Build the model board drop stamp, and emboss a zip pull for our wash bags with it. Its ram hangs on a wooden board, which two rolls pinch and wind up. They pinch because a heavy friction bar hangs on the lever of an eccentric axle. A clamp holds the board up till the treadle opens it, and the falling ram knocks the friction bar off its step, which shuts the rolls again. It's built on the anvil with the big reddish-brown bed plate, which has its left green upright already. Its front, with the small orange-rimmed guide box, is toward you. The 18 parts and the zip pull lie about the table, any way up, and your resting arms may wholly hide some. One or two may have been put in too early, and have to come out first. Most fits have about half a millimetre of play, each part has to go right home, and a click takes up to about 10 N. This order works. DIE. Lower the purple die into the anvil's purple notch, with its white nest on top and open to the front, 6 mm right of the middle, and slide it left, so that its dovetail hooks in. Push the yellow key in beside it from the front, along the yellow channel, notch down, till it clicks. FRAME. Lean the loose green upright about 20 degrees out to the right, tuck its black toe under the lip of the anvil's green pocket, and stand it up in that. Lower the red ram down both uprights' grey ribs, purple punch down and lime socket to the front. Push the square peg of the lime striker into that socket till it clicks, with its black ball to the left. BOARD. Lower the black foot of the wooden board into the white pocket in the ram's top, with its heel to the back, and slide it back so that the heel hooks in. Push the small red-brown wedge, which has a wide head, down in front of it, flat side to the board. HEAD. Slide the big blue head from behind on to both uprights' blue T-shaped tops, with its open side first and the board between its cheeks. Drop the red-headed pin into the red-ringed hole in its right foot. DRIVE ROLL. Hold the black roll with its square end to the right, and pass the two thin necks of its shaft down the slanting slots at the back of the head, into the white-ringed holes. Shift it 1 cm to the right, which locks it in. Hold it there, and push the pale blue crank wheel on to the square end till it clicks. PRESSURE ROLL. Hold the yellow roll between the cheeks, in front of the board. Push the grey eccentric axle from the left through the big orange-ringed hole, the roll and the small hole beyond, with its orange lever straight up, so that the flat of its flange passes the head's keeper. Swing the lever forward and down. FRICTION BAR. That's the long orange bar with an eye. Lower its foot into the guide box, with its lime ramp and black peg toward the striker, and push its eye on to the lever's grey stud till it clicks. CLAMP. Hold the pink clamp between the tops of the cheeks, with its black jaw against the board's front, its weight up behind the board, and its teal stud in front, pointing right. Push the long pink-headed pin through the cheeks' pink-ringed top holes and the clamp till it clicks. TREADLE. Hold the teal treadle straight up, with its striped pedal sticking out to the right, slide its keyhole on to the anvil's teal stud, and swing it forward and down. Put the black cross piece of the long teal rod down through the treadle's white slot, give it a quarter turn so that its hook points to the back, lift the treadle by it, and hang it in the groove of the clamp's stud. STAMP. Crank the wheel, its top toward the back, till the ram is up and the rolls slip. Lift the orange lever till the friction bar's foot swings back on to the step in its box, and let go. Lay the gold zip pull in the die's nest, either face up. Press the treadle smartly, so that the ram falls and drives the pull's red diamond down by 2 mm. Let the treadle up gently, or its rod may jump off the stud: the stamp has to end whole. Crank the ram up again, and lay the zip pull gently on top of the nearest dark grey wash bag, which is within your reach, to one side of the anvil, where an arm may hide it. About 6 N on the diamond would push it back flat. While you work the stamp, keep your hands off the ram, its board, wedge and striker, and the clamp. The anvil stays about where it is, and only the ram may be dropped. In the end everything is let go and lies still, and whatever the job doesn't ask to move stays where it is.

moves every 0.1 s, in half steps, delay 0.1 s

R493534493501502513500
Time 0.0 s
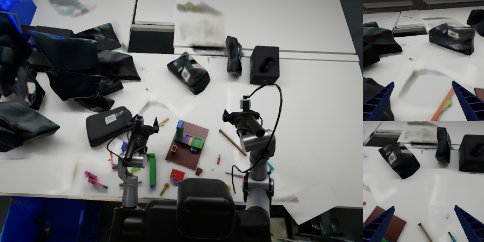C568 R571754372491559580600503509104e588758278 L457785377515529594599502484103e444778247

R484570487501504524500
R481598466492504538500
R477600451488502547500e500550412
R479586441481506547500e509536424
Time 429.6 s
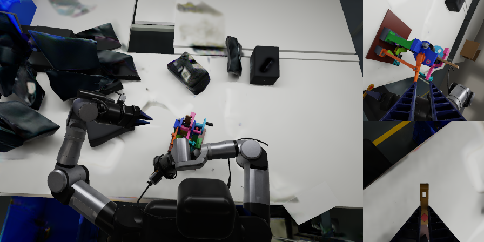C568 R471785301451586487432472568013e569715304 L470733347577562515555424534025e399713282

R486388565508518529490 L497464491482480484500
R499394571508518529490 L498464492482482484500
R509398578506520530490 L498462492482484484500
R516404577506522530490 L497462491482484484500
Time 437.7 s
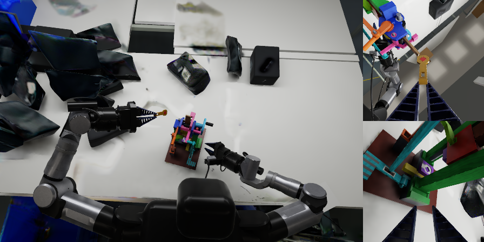C568 R536798338435554553504433574028e627727261 L478712344588539527504436577014e392708270

R494492506e460382610
Re459386603
Re462390599
Re462390599
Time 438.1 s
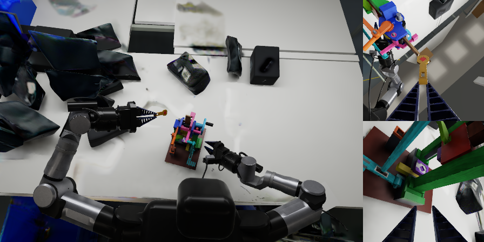C568 R536797339436553556505431572028e626726263 L478712344588539527504436577014e392708270

L498516496485492497490
L494532494470486495490
L492548487457480496490
L492554487451478494490
L492560483448478495490
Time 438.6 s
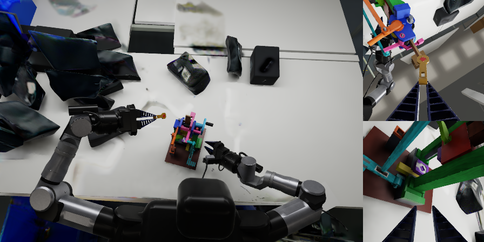C568 R536797339437553556505431572028e626726264 L477718343587541528492456589014e391706266

L492562483448476495490
L492560483449476493490
L493562481449476493490
L491562480448474495490
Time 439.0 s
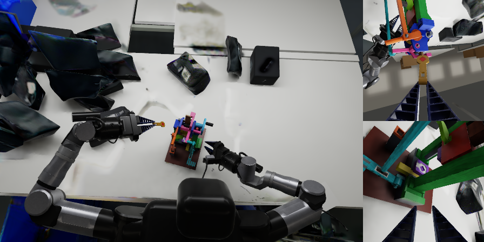C568 R536797339437553556505431572028e626726264 L475729340584547527474492596014e390702261

L493560478448474495490
L495560478449474493490e498490489
L499562476449474493490
L507562471452474493490
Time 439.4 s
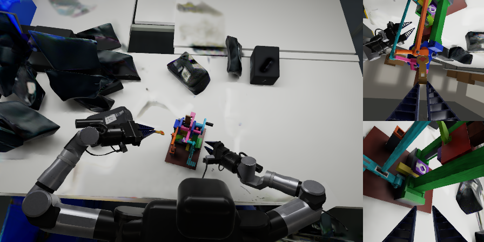C568 R536797339437553556505431572028e626726264 L474741337582552525456529585014e389698259

L514562468451474492490
L522560466450474489490
L524558470453474488490
L529554474455472488490
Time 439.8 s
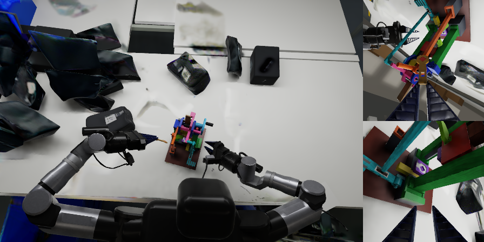C568 R536797339437553556505431572028e626726264 L477752332581555522444559559014e389698258

L531552477457470486490
L534548481458468484490
L533548486459466483490
L532546487463466480490
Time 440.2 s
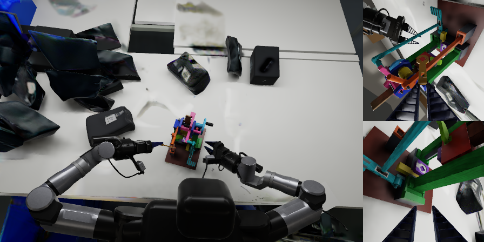C568 R536797339437553556505431572028e626726264 L483763329581553525442578522014e389702259

L529548488464466479490
L527546489464464479490
L527544489465464477490
L524544485466464475490
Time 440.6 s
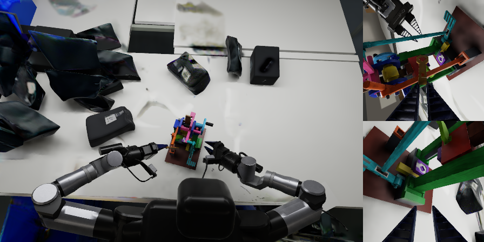C568 R536797339437553556505431572028e626726264 L488772328581548534454588485014e389708260

L523544484465462473490
L519544481465462473490
L516542482466462471490
L514540485469462470490
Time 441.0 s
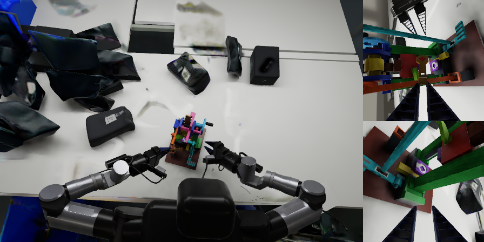C568 R536797339437553556505431572028e626726264 L492780327579542546480587455014e389719259

L512536489470462469490
L511532490473460468490
L510530492473460468490
L511526490474460466490e530578443
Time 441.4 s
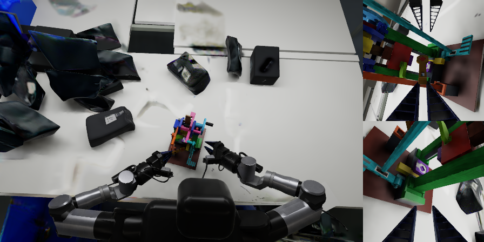C568 R536797339437553556505431572028e626726264 L494788325572536559514576437014e392737250

L510526495477460466490
L518526495478462464490
L519528500478462464490
L524528506478462464490
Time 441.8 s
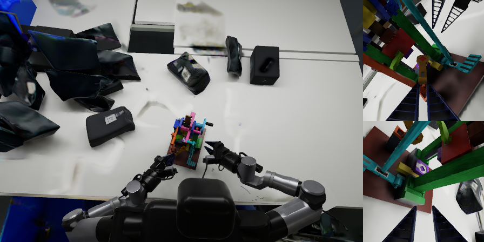C568 R536797339437553556505431572028e626726264 L497792325562529573550557435013e402754237

L531528511479462463490
L530528517480460461490
L523530520481460464490
L519532526481460466490
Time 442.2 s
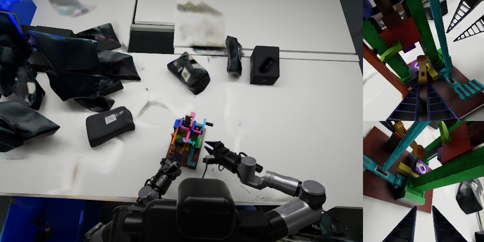C568 R536797339437553556505431572028e626726264 L503797328547525584579530447013e423769224

L517534533482460465490
L509530527487468472490
Re500500500 L500520512493484488490e537506498
L498516511495488492490
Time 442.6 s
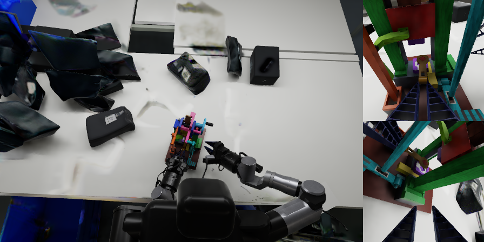C568 R536797339437553556505431572028e626726264 L506803333531526591594506466013e445775217

Re500500500 L505508508498492496490e512504508
L504506505496494495490
L499508504498494496490
L501506503
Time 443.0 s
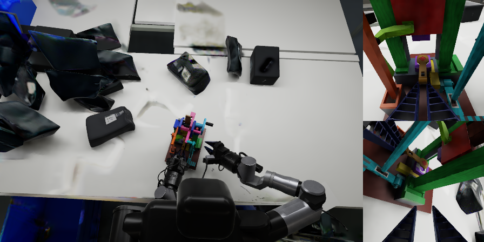C568 R536797339437553556505431572028e626726264 L506805335527527593596502472013e447775218

hold
hold
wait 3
L501496506489500502490
L502494508478500505490
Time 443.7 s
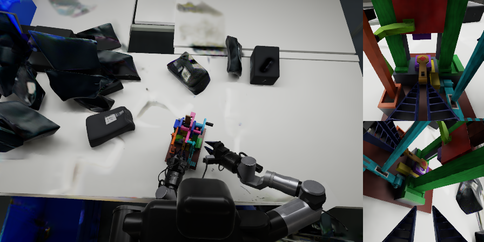C568 R536797339437553556505431572028e626726264 L506806335525529592596501473013e448776219

L508482510486502503490
L509482508486504503490e473508564
L506490506477502506490e475508579
L508482510485502505490
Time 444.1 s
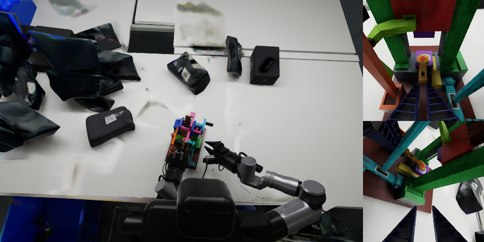C568 R536797339437553556505431572028e626726264 L506806336524544587596500473013e444777228

L508490505
L502504501
L502508501e478496519
L500508500e477496521
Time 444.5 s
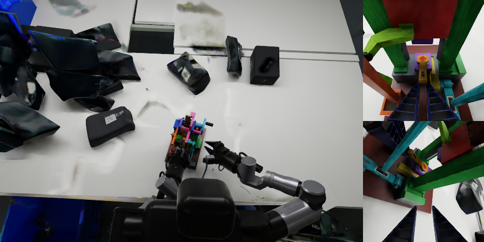C568 R536797339437553556505431572028e626726264 L507805337524548585596499473013e442778235

L502504501
hold
L503502502
L502502504
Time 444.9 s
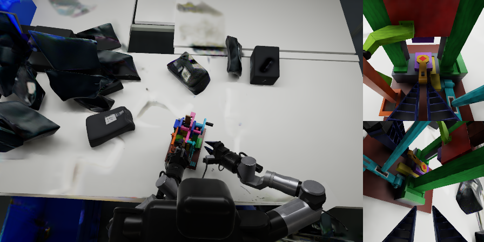C568 R536797339437553556505431572028e626726264 L507805338524548585596500473013e440778237

L502506501509502497490e489498491
L501512498518502495490e492496468
L498518496521500497490
L500518493511500498490
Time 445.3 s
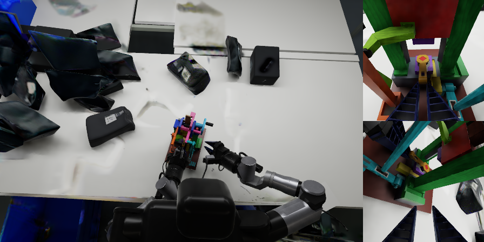C568 R536797339437553556505431572028e626726264 L507806339525538589596500472013e440777234

L502516494508500498490
L500512500515500495490e537498447
L499514497508500498490e534498455
L493514496
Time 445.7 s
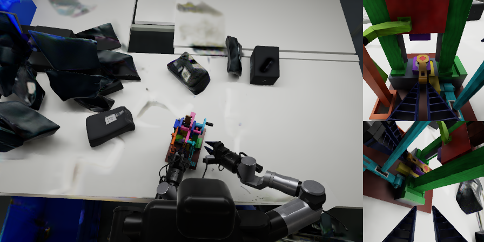C568 R536797339437553556505431572028e626726264 L508808338527529592596500472013e443777227

L497502501
hold
hold
L497502501500500500514
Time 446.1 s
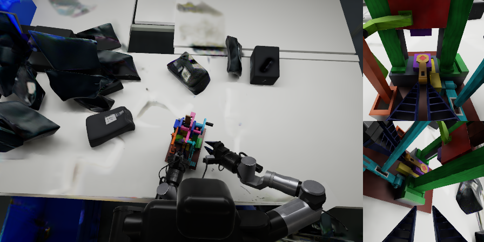C568 R536797339437553556505431572028e626726264 L507808338526529592596500472013e445777225

L497502501500500500511
L500502500500500500508
hold
hold
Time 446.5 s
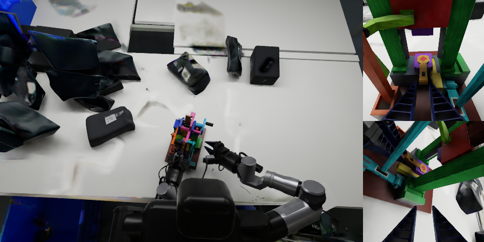C568 R536797339437553556505431572028e626726264 L507808338526529592596501473023e445777224

hold
L494492477
L487486454
L491488466
L498492489
L500494500
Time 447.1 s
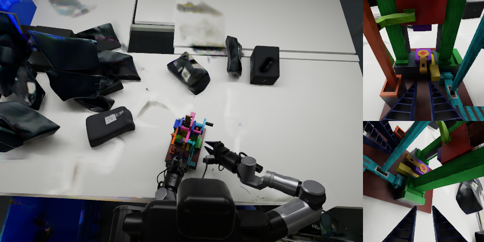C568 R536797339437553556505431572028e626726264 L505807332526530592596500472023e443775219

hold
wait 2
R505482508492502505500 L498478496499504497500
R508466513485502509500 L493460493496506495500
R520426525497492515510 L497468479482510484477
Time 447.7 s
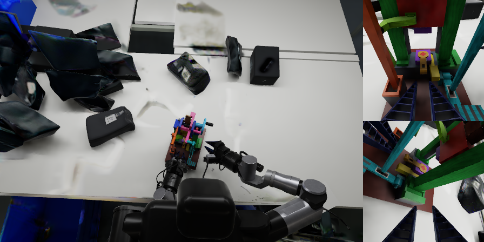C568 R536795339436554554508434575028e627722264 L504805331528531591596499471023e440774220

R533404531510484518509 L507484464467512474477e449488512
R548394533517484518505 L515494455459510475489e463492516
R546392528519486519500 L519496455458506477500
R545394519519488522500 L537496469463502483500
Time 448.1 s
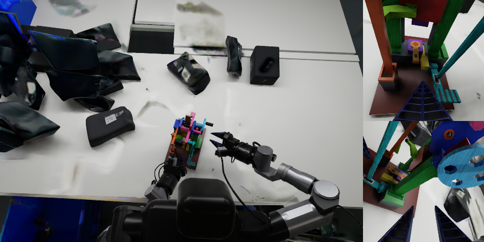C568 R542775344423541549509431571037e629710262 L506804323540548578592475468000e432773223

R542400516519490522500e505456482 L548494481467496488500
R526416512517492518500e501464496 L553492492465484487500
R511458509510496507500e498484499 L532492499479486491500e550518530
R501490503e500500500 L514494504495496497500e501504527
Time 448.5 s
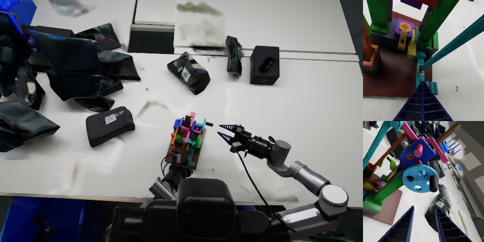C568 R548757347415524547514424564037e630703258 L514804318541562567590461482000e439777230

R498470503507496507500 L516502501483490496500
R493464503508496510500 L528502494472486491500
R491474503507498507500 L532498492473488487500
R492488502 L514504493482494491500e540504497
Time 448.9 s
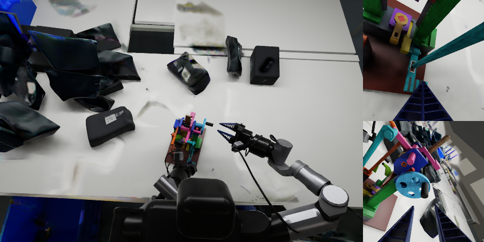C568 R547752347413519546516422561037e630703258 L519805317539569561589455494000e446779235

R493492500 L512502493488498492500e527502491
R496496499 L503502495493498496500
hold
hold
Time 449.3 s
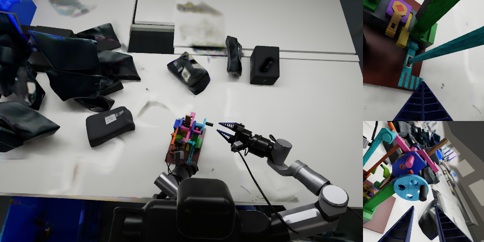C568 R546751347413517546516421560037e630704258 L521805316541572556587451499000e451779234

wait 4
L500530493
L497560486
L493576481
L494552487
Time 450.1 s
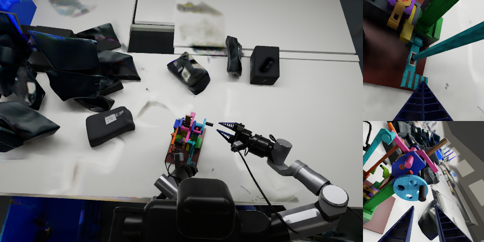C568 R546750347413517546516421560037e630704258 L520812315541571557587450499000e449779231

L497522491
L499504497
hold
hold
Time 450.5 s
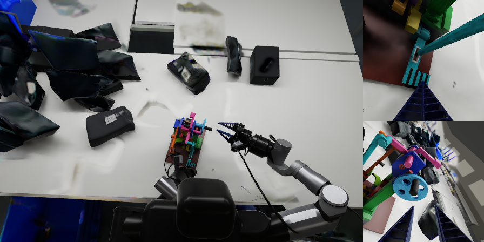C568 R546750347413517546516421560037e630704258 L520817313541572556587451500000e447778229

L502496501
L501490503
L501486503
L502484504
L502484504
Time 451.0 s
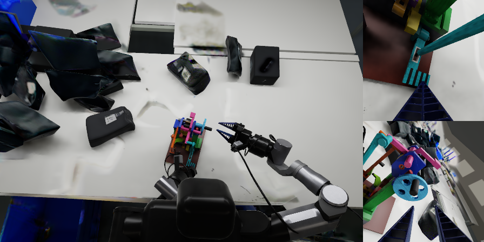C568 R546750347413517546516421560037e630704258 L520815313541572556587451500000e447778230

L502484504
L502484504
L502486504
L502484504
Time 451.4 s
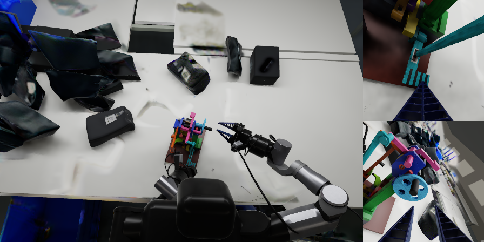C568 R546750347413517546516421560037e630704258 L520813314541572556587451500000e448778230

L502484504
L504484505
L504484505
L502484504
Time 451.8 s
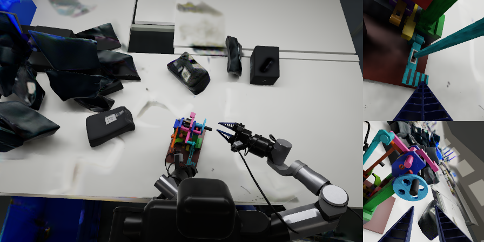C568 R546750347413517546516421560037e630704258 L520810314541572556587451500000e449779232

L502484504
L503476509
L506466516
L505476515
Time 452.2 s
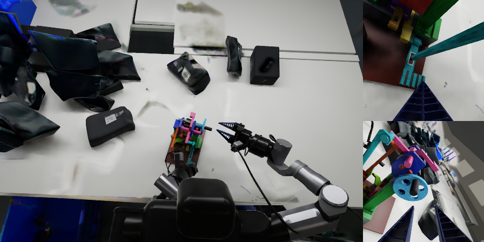C568 R546750347413517546516421560037e630704258 L520807315540572556587451500000e450779233

L503490507
hold
hold
R510516511500512507500
R519534522501526513500
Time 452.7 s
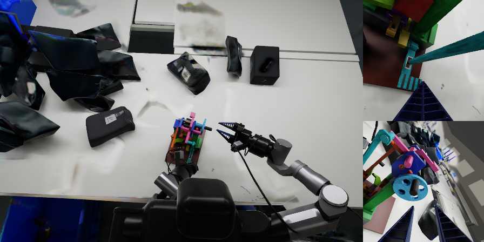C568 R546750348414516548518421559037e630706258 L521805316541572556587451500000e452779235

R508548529496538517500
R492540538495542523500
R488520530492540531500
R498506525491534528500
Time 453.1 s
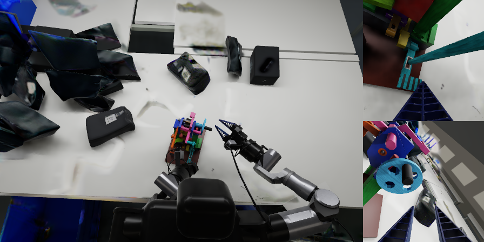C568 R547757355428506569543426552037e630721255 L521805316541572556587451500000e452779235

R505496515494522520500e482574469
R516498513493524526500e487540484
R521504511491532532500
R517508506485532538500
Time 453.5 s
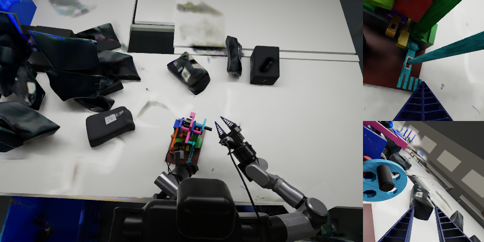C568 R549757360443497582566439544037e627737249 L521805316541572556587451500000e452779235

R514498507485530538500
R515492510486530536500
R515494510482530536500
R518494509479528536500
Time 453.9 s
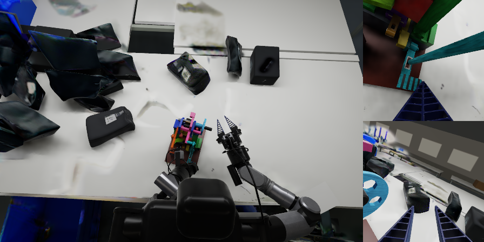C568 R553757362466495594589465531037e624743250 L521805316541572556587451500000e452779235

R515488510480526535500
R515486510477524535500
R515482510476522537500
R509478508475516539500
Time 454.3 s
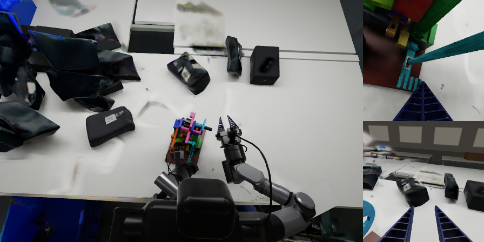C568 R557756364484506599599495516037e621745255 L521805316541572556587451500000e452779235

R503476507475512539500
R495472504475508539500
R486476503475504541500e496488524
R481480500475500541500e500488514
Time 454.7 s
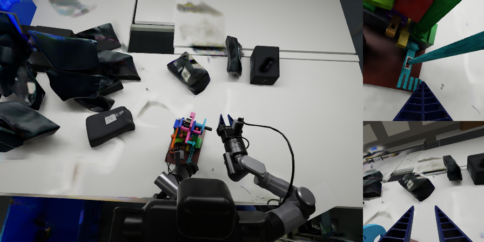C568 R557753365488522597596527506037e620742261 L521805316541572556587451500000e452779235

R479486499474496543500
R481486497479494543500
R486490496480492542500
R489498491482490543500
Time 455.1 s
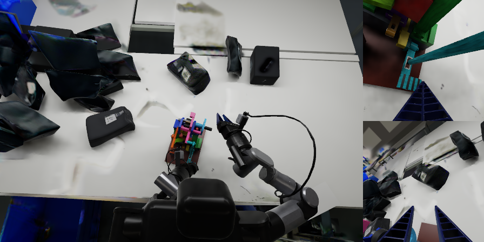C568 R550750363474533591582557503037e622738262 L521805316541572556587451500000e452779235

R495496492483490544500
R500502486485488545500
R504502483489490546500
R507508478491492547500e516496446
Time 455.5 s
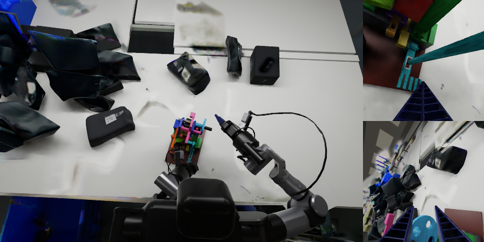C568 R547749360454531583558581503037e627734255 L521805316541572556587451500000e452779235

R508508477493492548500
R511512469498490544500
R514518478501494524500
R514526478500496522500
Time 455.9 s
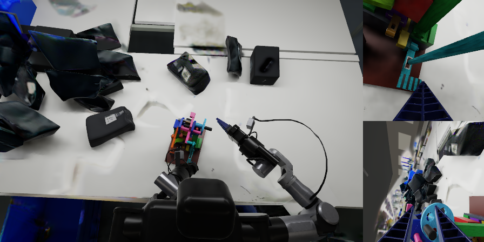C568 R547748354439514578528596504037e631727247 L521805316541572556587451500000e452779235

R508512481501496520500
R504522469502492518500
R488516456508486524500
R485524464507488519500
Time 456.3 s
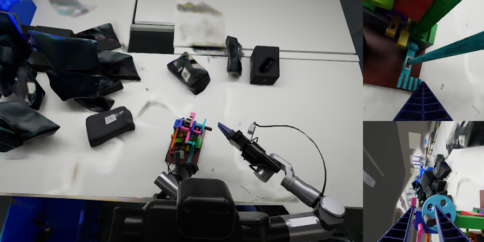C568 R546749349434501575511599509037e632718249 L521805316541572556587451500000e452779235

R484524480502492511500
R492514495
R500508500
R502504501
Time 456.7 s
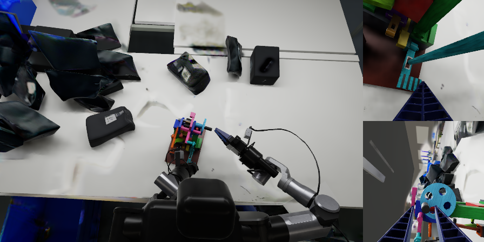C568 R544752345430494571503599511037e631722250 L521805316541572556587451500000e452779235

R503504499
R503504499
R503504499
R502504501
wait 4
R486504481
R477506466
R477502469
R481496497
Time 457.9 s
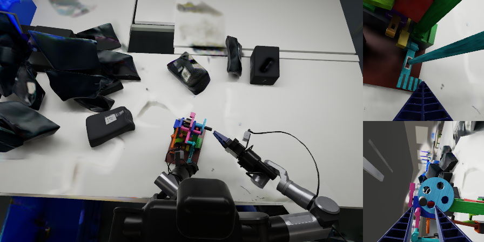C568 R542754341430495571504599511037e631723249 L521805316541572556587451500000e452779235

R479494515
R481492519
R486494517
R488496514
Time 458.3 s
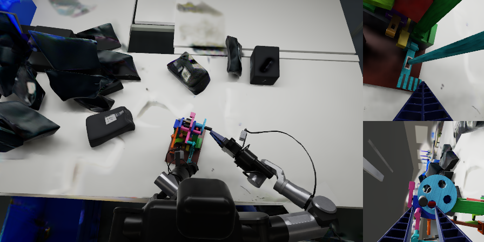C568 R538754343430495571504599510037e631726250 L521805316541572556587451500000e452779235

R490496512
R491494513
R491494513
R491494511
